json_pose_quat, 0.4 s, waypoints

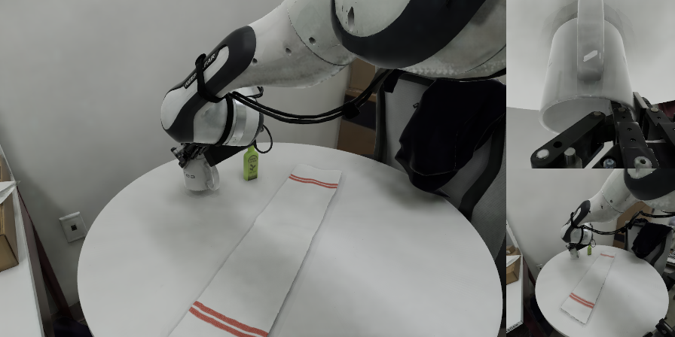R 849 239 99, 48 29 -83, -51 86 0, 9. Camera 97 325 477, 83 -30 -47, -34 -94 0
{"arm": {"position": [0.849, 0.239, 0.099], "rotation": [0.282, -0.255, 0.921, 0.078], "gripper": 0.009}}

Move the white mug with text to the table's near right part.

{"arm": {"position": [0.807, 0.207, 0.124], "rotation": [0.283, -0.256, 0.921, 0.079], "gripper": 0.000}}
